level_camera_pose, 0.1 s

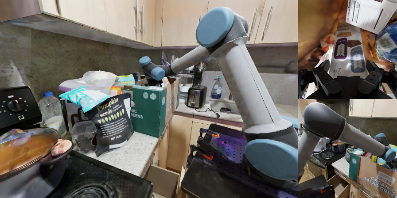R 61 230 971, 31 78 55, -88 45 -14, 85. Camera 885, 0 31 95, 100 -1 0
R515558493531578555412545486085

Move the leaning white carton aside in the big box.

R516559493531578555412545486085
